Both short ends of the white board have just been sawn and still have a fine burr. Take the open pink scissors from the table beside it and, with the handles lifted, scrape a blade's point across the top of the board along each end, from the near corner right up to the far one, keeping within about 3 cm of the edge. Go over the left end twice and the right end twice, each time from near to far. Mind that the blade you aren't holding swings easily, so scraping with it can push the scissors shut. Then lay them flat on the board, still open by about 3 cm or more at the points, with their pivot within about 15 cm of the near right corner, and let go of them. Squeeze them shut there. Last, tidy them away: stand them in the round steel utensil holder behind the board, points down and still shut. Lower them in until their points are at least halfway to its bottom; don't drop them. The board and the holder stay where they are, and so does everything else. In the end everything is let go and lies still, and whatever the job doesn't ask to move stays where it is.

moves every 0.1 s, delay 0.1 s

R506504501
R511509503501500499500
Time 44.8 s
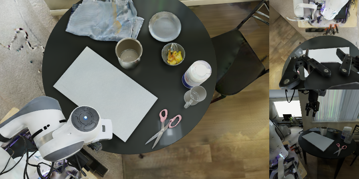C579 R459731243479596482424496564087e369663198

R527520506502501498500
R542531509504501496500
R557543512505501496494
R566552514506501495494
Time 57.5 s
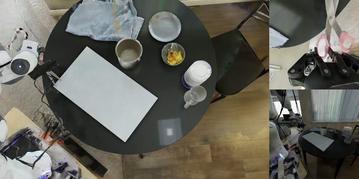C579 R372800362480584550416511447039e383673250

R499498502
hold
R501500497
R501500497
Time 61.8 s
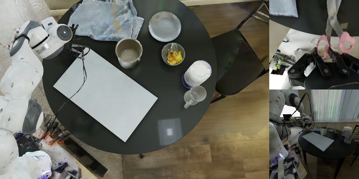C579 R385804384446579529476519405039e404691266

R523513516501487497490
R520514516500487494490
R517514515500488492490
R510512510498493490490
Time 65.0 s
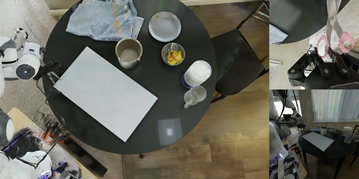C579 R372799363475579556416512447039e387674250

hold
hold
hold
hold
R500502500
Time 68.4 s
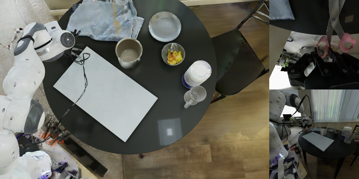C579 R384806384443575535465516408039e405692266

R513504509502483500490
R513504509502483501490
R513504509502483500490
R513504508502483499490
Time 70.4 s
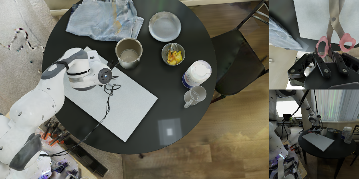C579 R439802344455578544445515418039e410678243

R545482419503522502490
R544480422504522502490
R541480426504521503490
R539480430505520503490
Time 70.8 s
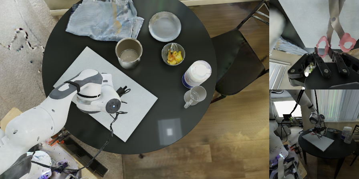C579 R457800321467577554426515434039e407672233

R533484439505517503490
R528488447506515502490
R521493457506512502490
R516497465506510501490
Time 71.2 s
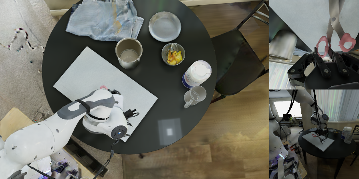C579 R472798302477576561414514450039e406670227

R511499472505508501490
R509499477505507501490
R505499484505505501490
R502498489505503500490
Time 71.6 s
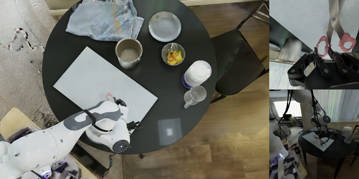C579 R478799293482575564410513459039e407670224

R498498495505501500490
R496496498504500500490
R495496500504500500490
R494495500504499500490
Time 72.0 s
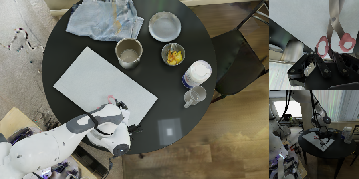C579 R479800290484574565409513462039e408670224

R495495500504499500490
R494495500504499500490
R495495500504500499490
R496496499
R496496499
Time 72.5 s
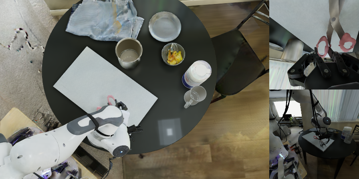C579 R479800291483572567409514462039e408670224

R497496500
R498496501
R498497501
R499498501
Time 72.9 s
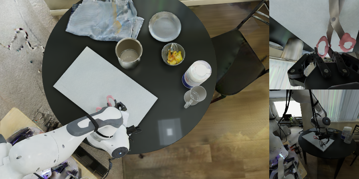C579 R478799290484572568409515462039e407670223

hold
hold
hold
R501502499
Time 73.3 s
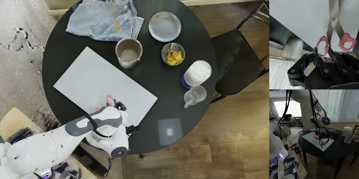C579 R478798291484571568409516462039e407669223

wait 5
R501503501
R501504501500500501490
R501508501502499502490
R501512501503499503490
R502516501504498503490
R503518501505498503490
R505516504505497502490
R507512508505495501490
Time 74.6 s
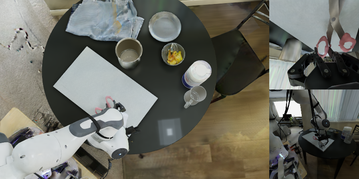C579 R476802290482570569408514462039e409671224

R509508513504493500490
R510505518504491500490
R509504522503488500490
R508505524502486499490
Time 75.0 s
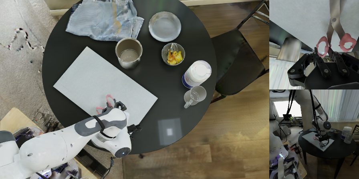C579 R477804293479568571410515459039e413673225

R508506525502485499490
R508506525502484499490
R508506524502484499490
R509507523501484500490
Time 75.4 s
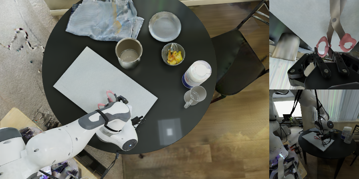C579 R478804299471567569416517448039e417676228

R510507522501485500490
R510507522502485500490
R510507521502485500490
R511507520502485500490
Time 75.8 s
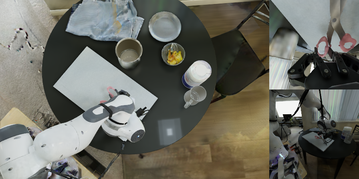C579 R480804305463566565424518438039e422680230

R511507519502484500490e529525504
R512508518502484500490e529526503
R513507517502485500490
R514507516502486501490
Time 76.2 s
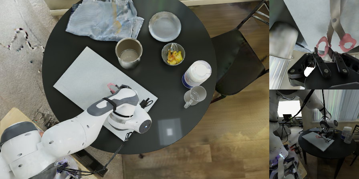C579 R481804310456566560433520428039e427684233

R515506514502486501490
R516506514502485501490
R517506514502485501490
R517507514502485501490
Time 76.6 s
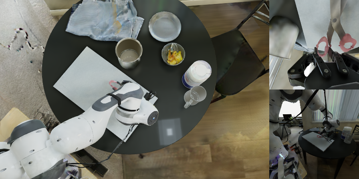C579 R483804315449566555443522421039e432690235

R518508514502486501490
R518509513502485501490e529541504
R519509512502485500490e529543503
R520508512502486501490
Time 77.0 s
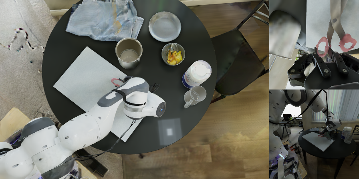C579 R486805319442566548454523414039e437697237

R522507511502487501490
R523507509502487501490
R521508508500488498490
R519510508499488495490
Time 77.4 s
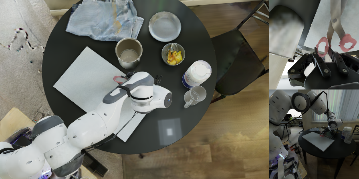C579 R490805322437565542466525409039e442706239

R512508504497493493490
R506505499496497492490
R498500485496507494490e490469484
R493494471495517497490e481450472
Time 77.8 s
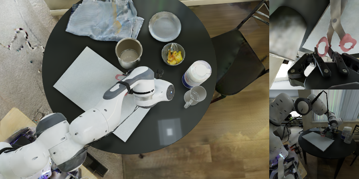C579 R493806325438570537473526407039e442709241

R482486453495528502490
R473479440497535507490
R467475434498540509490
R460476430498542511490
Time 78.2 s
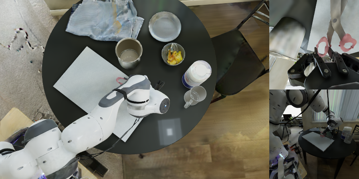C579 R493802317449570550451524416039e437696234

R455484433498540511490
R453491437499538510490
R460498449499532507490
R468502458499526505490
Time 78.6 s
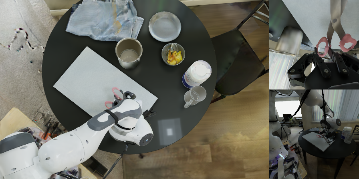C579 R485797300465563569420517443039e424679223

R477504470499518502490
R484505480499511501490
R491503489500506499490
R496500494500503499490
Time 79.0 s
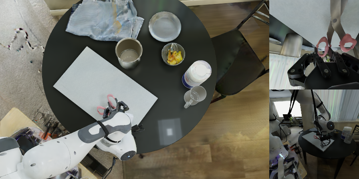C579 R479799292476562574409513460039e415673220

R499499497
R500498497
R501497498
R500497498
R500497498
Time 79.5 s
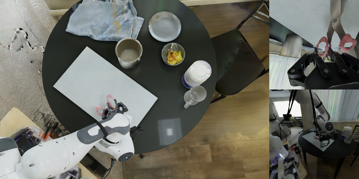C579 R478799291477562575409513461039e414672220

R499498499
hold
hold
hold
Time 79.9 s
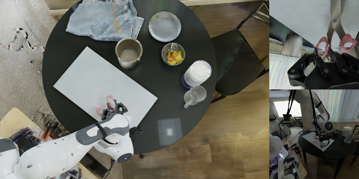C579 R478799291478563575409514462039e413672219

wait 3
R501502500
R501504500
R501509500
R501514500502500501490
R501518501
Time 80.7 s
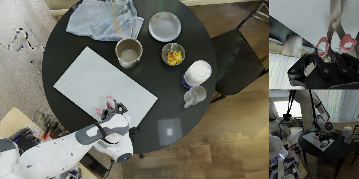C579 R478799290478563575409514462039e413672219

R501522501502499502490
R502521504502497501490
R504518508502496501490
R507513514502494500490
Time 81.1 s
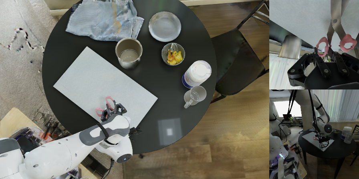C579 R477803290477561576409514461039e416674219

R509510519502492500490
R509508524502489500490
R508507526501486500490
R507507527501485501490
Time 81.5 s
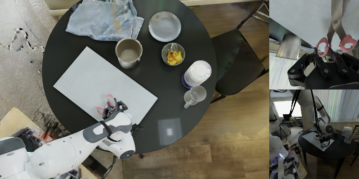C579 R478804294474561575412517456039e420676220

R507507526501484501490
R508507525501485502490
R509507523501485502490
R509508522500485502490e530526504
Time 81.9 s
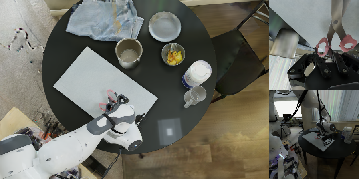C579 R479804301465560572419520444039e424679222

R509508521500485503490e530528504
R510508521500486503490
R511508519501486504490
R512508517500486503490
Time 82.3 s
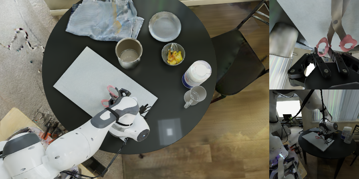C579 R480804307457560567428522434039e430684224

R512509517500486503490
R512510517499486503490
R512511517499486503490
R512511516499486503490
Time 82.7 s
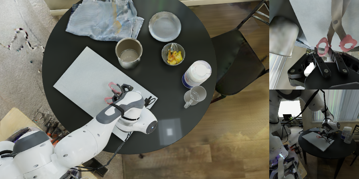C579 R483804312449559562437524426039e435690225

R513512515499486503490
R514513514498486503490
R515513513498486503490e528546511
R516514512498486503490e527549512
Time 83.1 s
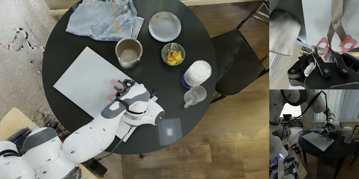C579 R485804316442559556448526419039e440697228

R517514511498486503490
R518514510498486503490
R519516509498486503490
R518516510497487501490
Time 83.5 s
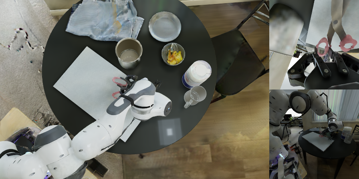C579 R489803320435558549459528413039e445706231

R517517509496487500490
R514518508494488497490
R511517507493489494490
R504518499490495491490
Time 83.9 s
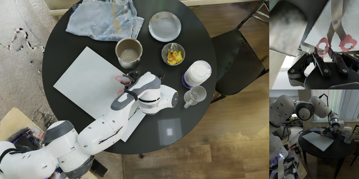C579 R493804324431559542471530409039e448715235

R496518491488500489490
R486521474486510490490
R476521458483518491490e470427477
R465521441481526493490e459415470
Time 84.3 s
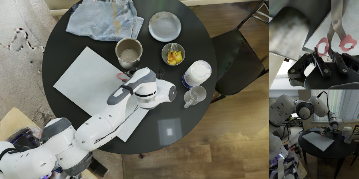C579 R494807326439568540472528408039e445712237

R455518430480531496490
R437524421479533502490
R418537416477534507490
R408550417477533511490
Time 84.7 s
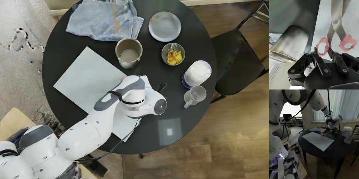C579 R497803317461578549447525419039e436693230

R411553420478531511490
R429545432481527509490
R455528447485523505490
R476512464490517503490
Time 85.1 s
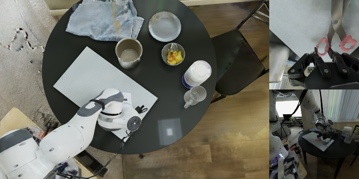C579 R475818298467583545425505434039e425681226

R487505477493513502490
R494501486495508501490
R497500492497505501490
R499500495497503501490
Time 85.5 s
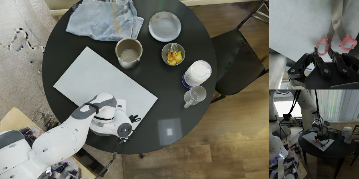C579 R471820291470585544418501443039e421677226

R500500497498503501490
R500500497498502501490
R500500497
R500500497
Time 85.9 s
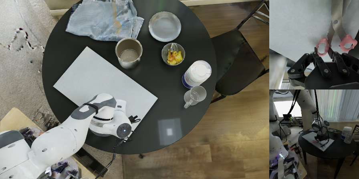C579 R471820291471585544417500444039e420677225

hold
hold
hold
hold
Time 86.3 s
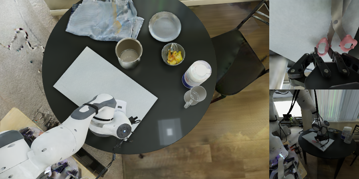C579 R471820290471585543416499446039e420677226

hold
hold
hold
hold
hold
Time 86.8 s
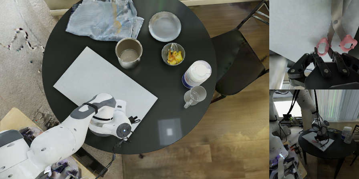C579 R471820290471586543416499445039e420677226

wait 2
R499502500
R500504500
R500509500499500499490
R500513501
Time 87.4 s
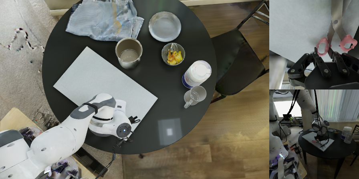C579 R470820290471586543417499445039e420677226

R501516501
R503518502498501498490
R504517502
R504515502
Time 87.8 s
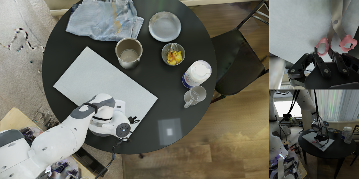C579 R469822290471586542417498445039e420677226

R505512502
R505510502
R505509502500500499523
R505508502500500499523
